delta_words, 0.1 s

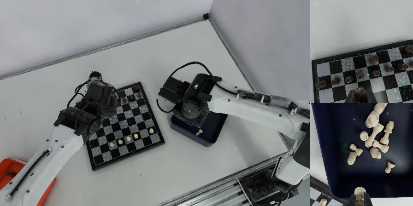R 116 667 226, 6 99 11, 85 1 -52, 10. L -185 651 279, -10 80 60, 99 2 15, 14. Camera 771, 0 92 39, 100 0 0

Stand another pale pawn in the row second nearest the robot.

R left 16 up 10 near 7 ccw 6 close 10 L left 37 up 20 near 21 tipaway 3 ccw 6 tipright 1 close 14
